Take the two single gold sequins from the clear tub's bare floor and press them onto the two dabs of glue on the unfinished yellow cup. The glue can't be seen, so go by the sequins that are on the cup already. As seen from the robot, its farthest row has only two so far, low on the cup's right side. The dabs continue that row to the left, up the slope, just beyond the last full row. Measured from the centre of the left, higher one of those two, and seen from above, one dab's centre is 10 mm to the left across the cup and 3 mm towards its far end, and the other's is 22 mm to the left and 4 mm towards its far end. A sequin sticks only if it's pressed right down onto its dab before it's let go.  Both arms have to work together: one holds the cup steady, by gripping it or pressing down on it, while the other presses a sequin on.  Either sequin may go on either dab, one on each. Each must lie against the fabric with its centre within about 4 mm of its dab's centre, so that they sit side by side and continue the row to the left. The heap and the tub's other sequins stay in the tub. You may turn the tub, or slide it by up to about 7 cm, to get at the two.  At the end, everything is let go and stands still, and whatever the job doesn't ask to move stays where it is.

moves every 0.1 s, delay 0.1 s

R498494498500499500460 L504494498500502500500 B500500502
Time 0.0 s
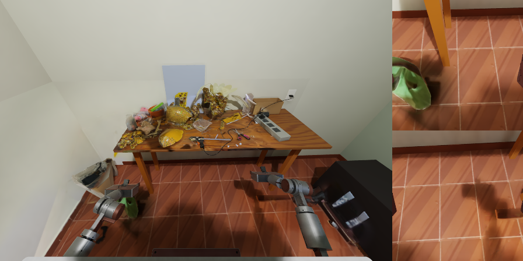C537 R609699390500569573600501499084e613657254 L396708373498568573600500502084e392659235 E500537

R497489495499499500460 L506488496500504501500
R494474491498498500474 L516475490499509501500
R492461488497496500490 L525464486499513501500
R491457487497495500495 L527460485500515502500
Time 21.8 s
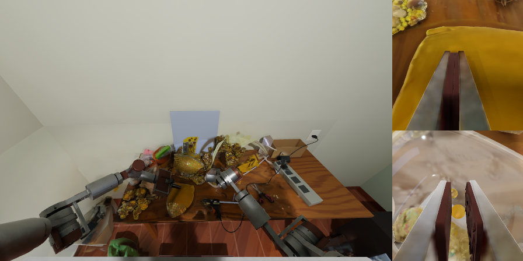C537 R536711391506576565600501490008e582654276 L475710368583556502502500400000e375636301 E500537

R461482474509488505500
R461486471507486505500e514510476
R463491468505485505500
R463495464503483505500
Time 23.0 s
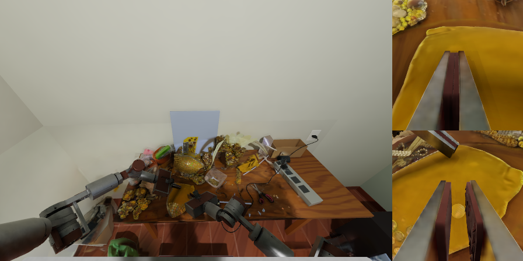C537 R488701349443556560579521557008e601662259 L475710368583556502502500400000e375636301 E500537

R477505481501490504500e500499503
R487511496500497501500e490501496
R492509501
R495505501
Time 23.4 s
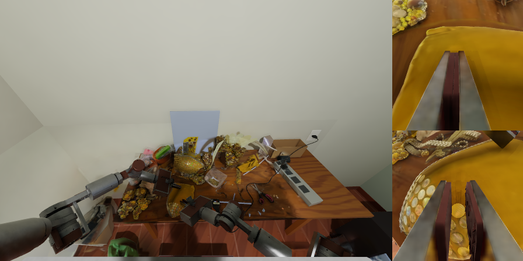C537 R479704342433552553571523567008e602661261 L475710368583556502502500400000e375636301 E500537

R498502501
hold
hold
hold
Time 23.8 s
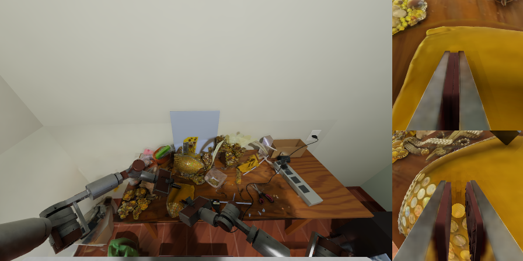C537 R478705342433552553571523567008e601661262 L475710368583556502502500400000e375636301 E500537

R500499501
R501500503
R501501503
R500501502
hold
R500500501e496501493
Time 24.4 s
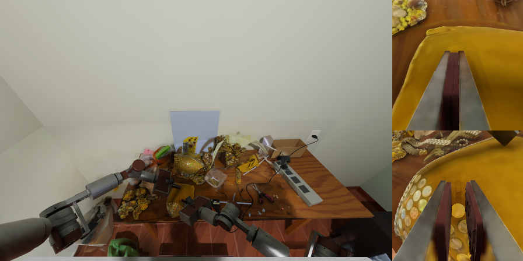C537 R478705343433552553571523567008e601661262 L475710368583556502502500400000e375636301 E500537

Re496501493
hold
hold
hold
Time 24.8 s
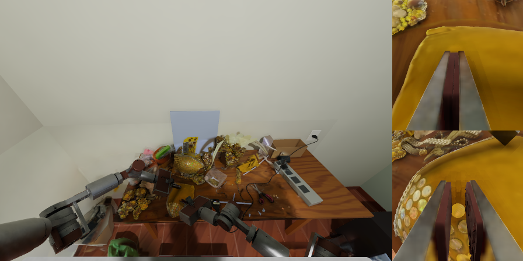C537 R478705343433552553571523567008e600661261 L475710368583556502502500400000e375636301 E500537

hold
R500501500
R499502500
R499502500
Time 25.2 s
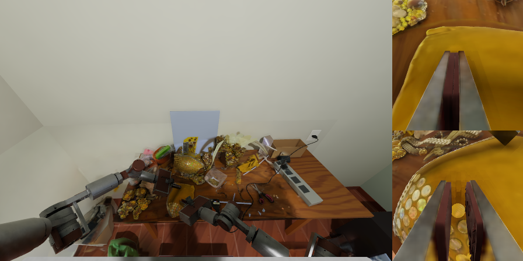C537 R478706343433552553571523567008e600662261 L475710368583556502502500400000e375636301 E500537

hold
R499501500
R499502500
hold
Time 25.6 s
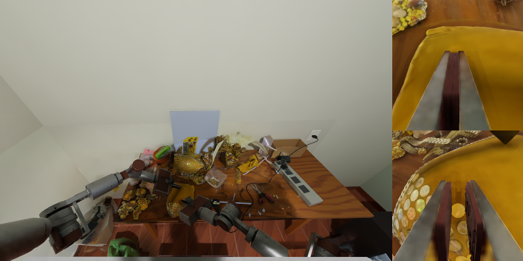C537 R478706344433552553571523567008e599662261 L475710368583556502502500400000e375636301 E500537

R500501501
R499502501e496501495
R499502500e495501494
hold
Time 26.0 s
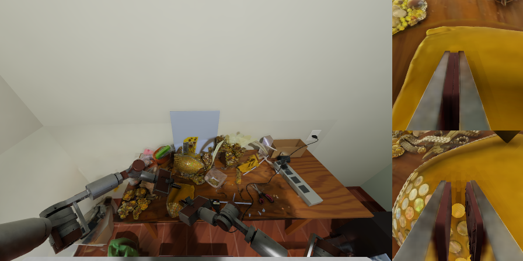C537 R477707344433552553571522567008e598662260 L475710368583556502502500400000e375636301 E500537

hold
hold
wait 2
R500500500500500500505
R500500500500500500505
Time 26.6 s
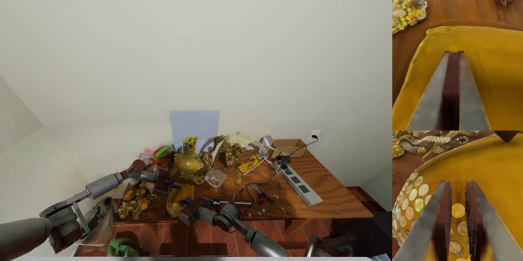C537 R477707344433552553571523567009e598662260 L475710368583556502502500400000e375636301 E500537

hold
hold
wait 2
R503495499
R505490498
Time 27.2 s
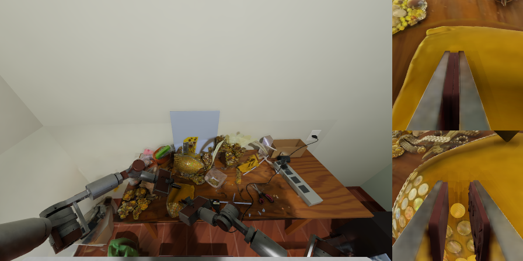C537 R477707344433552553571523567012e598662260 L475710368583556502502500400000e375636301 E500537

R514484501500501499500
R522480504500502498500
R532490520499504494500
R537501533498506490500
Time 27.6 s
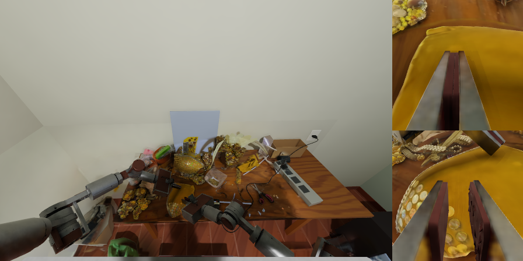C537 R484701345435554554573521566013e602662259 L475710368583556502502500400000e375636301 E500537

R539503540498507490500
R539502539498507490500
R540503539498508490500
R539503539498508491500
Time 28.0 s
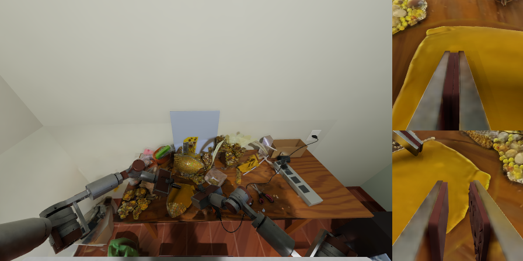C537 R498702358448563557580513558013e603660265 L475710368583556502502500400000e375636301 E500537

R539503538498508491500
R538502537498508491500e494493517
R537503539497508491500e492491521
R536504539495507491500
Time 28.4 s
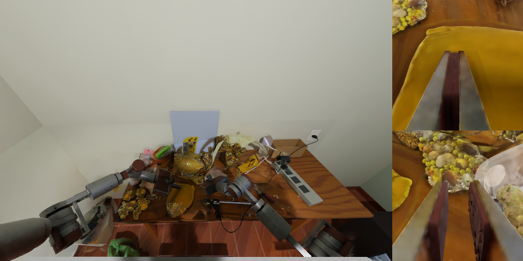C537 R517704377467572561589502546013e602656275 L475710368583556502502500400000e375636301 E500537

R534504539489505492500
R531505537482504493500
R523511531484504495500
R515516523490503496500
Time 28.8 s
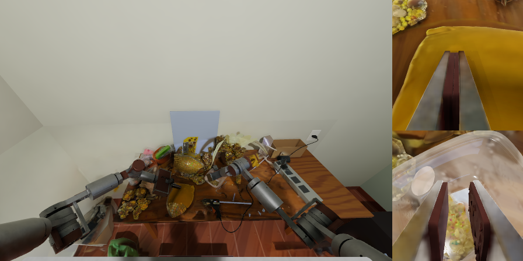C537 R532708393481586548592499539013e597648291 L475710368583556502502500400000e375636301 E500537

R507521511494501498500
R500519504
R500516499
R500509499
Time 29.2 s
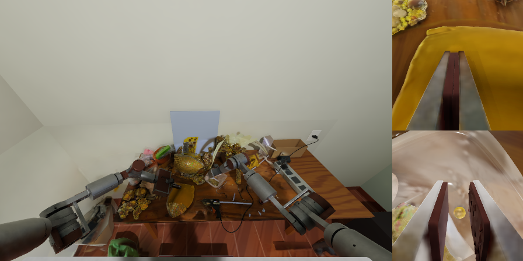C537 R535717397484590541593500538013e593643298 L475710368583556502502500400000e375636301 E500537

R500503500
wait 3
R502501500
R503501500
R502502500
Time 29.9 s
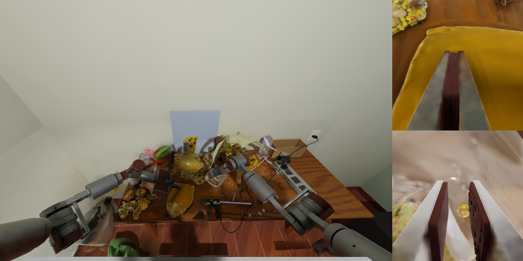C537 R535718397483590541593500538013e592643297 L475710368583556502502500400000e375636301 E500537

R502503500
R501502500
R500501500
hold
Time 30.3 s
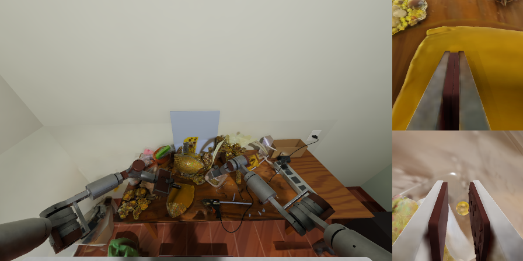C537 R536719397483590541593500538013e593643297 L475710368583556502502500400000e375636301 E500537

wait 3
R501500501
R502500502
R502500502
R501500501
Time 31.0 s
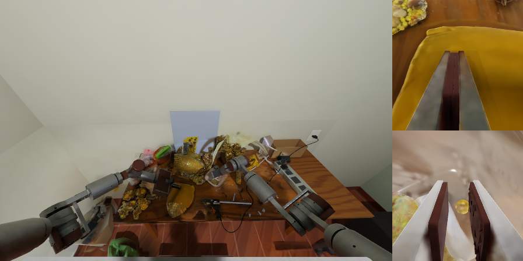C537 R536720397483590541593500538013e593643297 L475710368583556502502500400000e375636301 E500537

R501499501
R501499501
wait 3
R501499501
R501499502
R501500502
hold
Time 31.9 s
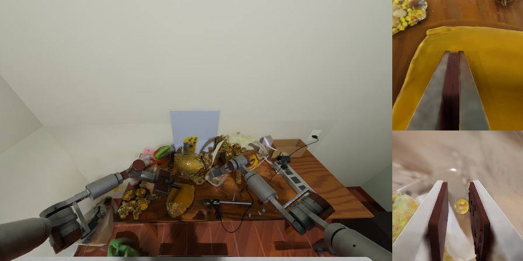C537 R537720398484590541593500538013e593643298 L475710368583556502502500400000e375636301 E500537

hold
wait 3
R501499502
R501499503
R501500502
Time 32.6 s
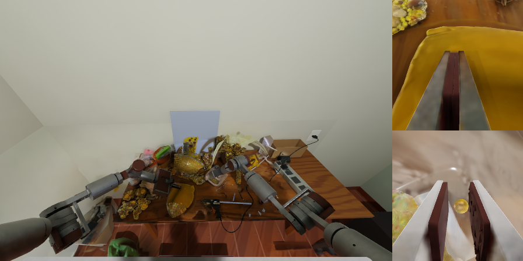C537 R537720398484590541593499538013e593642298 L475710368583556502502500400000e375636301 E500537

hold
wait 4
R500499501
R500500503
R500501502
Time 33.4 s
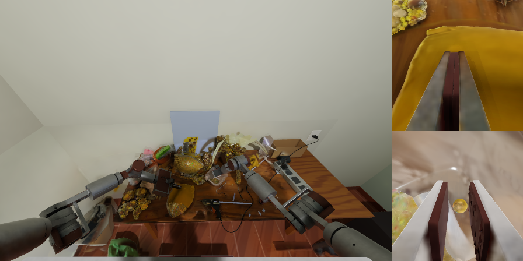C537 R537720399484590541593499538013e593642299 L475710368583556502502500400000e375636301 E500537

hold
R500501500
hold
hold
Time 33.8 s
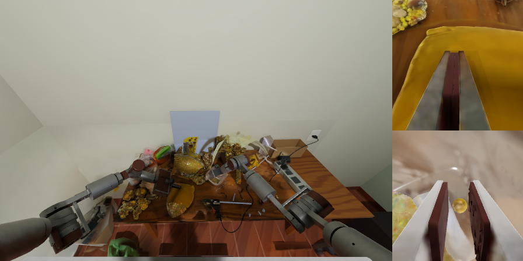C537 R537721400484590541593499538013e592642299 L475710368583556502502500400000e375636301 E500537

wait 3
R500498500503500501500
R500497500507500502500
R501498499510500504500
R501498500513500505500
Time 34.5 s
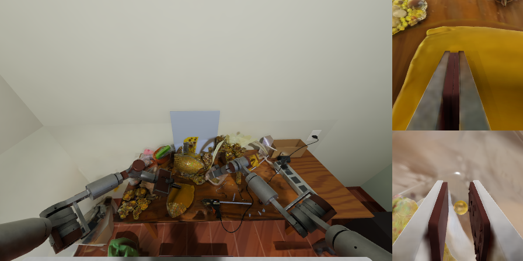C537 R536719400481586548592499538013e595645295 L475710368583556502502500400000e375636301 E500537

R502499499510501504500
R502500499505501502500
hold
hold
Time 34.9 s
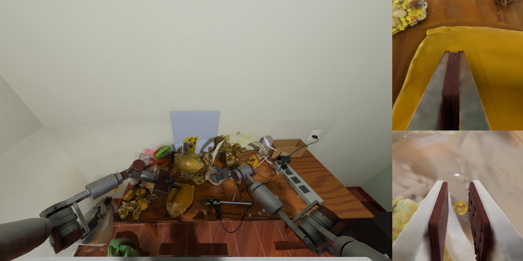C537 R537719400477579558593499538013e599650288 L475710368583556502502500400000e375636301 E500537

hold
hold
R499500501
hold
R500501501
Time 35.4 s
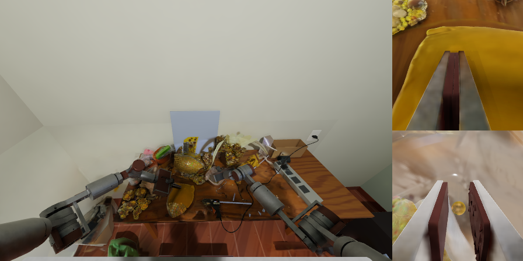C537 R537719400478579558593499537013e599650288 L475710368583556502502500400000e375636301 E500537

R500501501
hold
hold
hold
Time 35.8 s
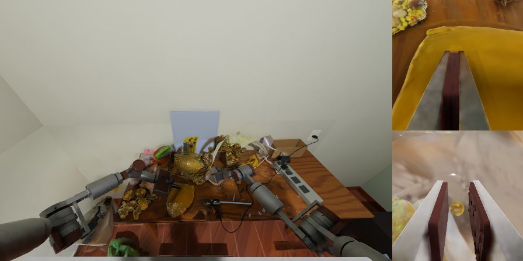C537 R537720400478579558593499537013e599650288 L475710368583556502502500400000e375636301 E500537

hold
R499500501
hold
R500501501
R500502500
R499502500
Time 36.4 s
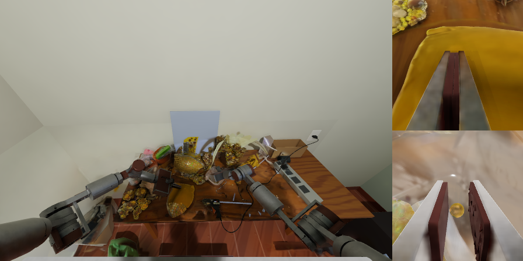C537 R537720401478578558593499537013e599649288 L475710368583556502502500400000e375636301 E500537

hold
hold
hold
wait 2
R500500500501500500494
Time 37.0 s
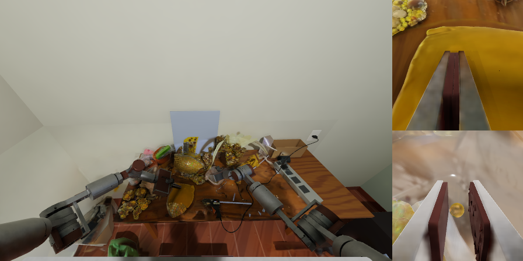C537 R537720401478578558593499537013e598649289 L475710368583556502502500400000e375636301 E500537

R501500500500500500494
hold
hold
hold
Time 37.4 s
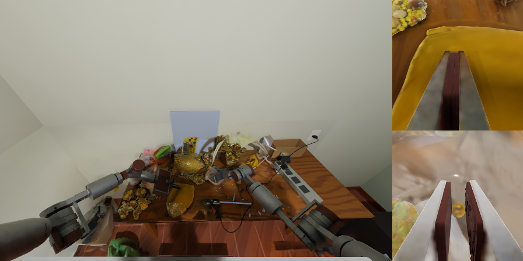C537 R536720401477578558593499537008e599649289 L475710368583556502502500400000e375636301 E500537

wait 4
R500494500
R500489500
R495478496502499501500
R490469491504499501500
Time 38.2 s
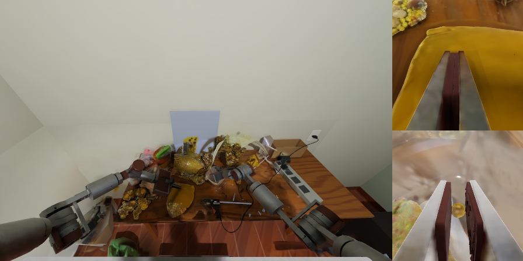C537 R536717400477578558592499538008e599650287 L475710368583556502502500400000e375636301 E500537

R478470480508498502500
R470476470510497504500
R466484463507495504500
R465488462504495503500
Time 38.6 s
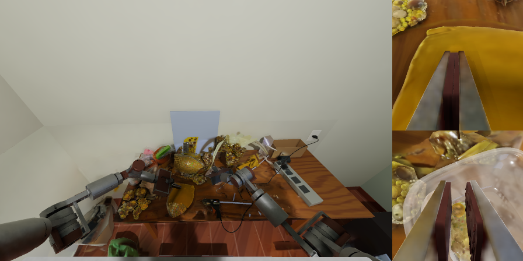C537 R526705391472570565591499541008e601655279 L475710368583556502502500400000e375636301 E500537

R464492463502495503500
R461494461501495504500
R462494461500495504500e485508475
R461494461499494503500e483506478
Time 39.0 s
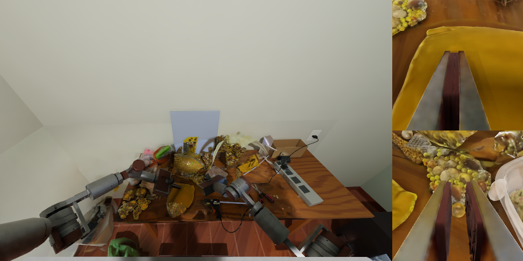C537 R513702377464567566588501547008e598658270 L475710368583556502502500400000e375636301 E500537

R460494462498495503500
R461494464497495504500
R460494463497494504500
R460494463497494504500
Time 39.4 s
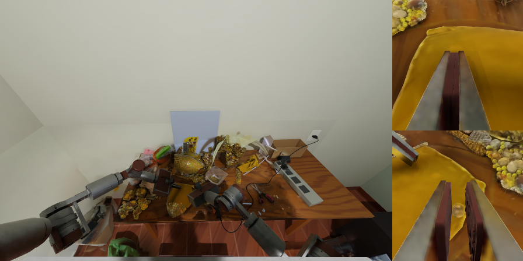C537 R496700361456566561584506554008e592661262 L475710368583556502502500400000e375636301 E500537

R460496464496495504500
R462497466496495504500
R476505482498497502500
R488513495
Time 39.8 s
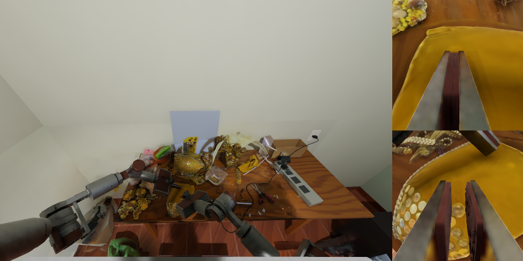C537 R478699345447567553579514560008e585661257 L475710368583556502502500400000e375636301 E500537

R495511501
R497506501
R499502501
hold
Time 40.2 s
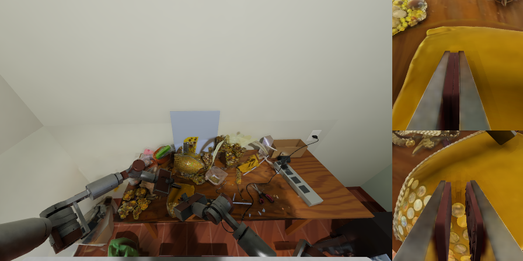C537 R476703344447567552578515560008e583661257 L475710368583556502502500400000e375636301 E500537

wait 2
R498499501 L500501500
R497499501
R497500501
R498501500
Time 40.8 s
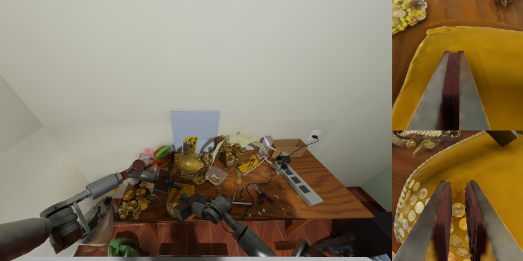C537 R476703345447567552578515560008e582661257 L475711368583556502502500400000e375636301 E500537

R499501500
R499501501
hold
hold
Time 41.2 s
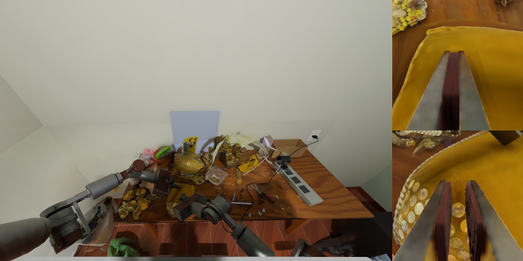C537 R475704345447567552578515560008e582661257 L475711368583556502502500400000e375636301 E500537

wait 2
R500501500
R499502500
R499502500
R499502500
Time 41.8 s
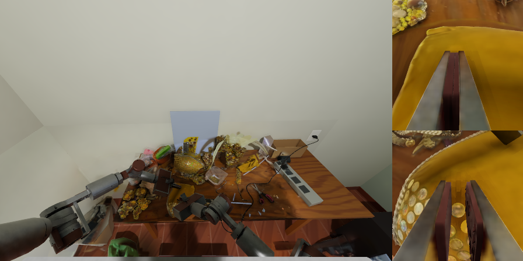C537 R475705345447567552578515560008e582661257 L475711368583556502502500400000e375636301 E500537

R500502500
R500502500
R499502500
R499502500
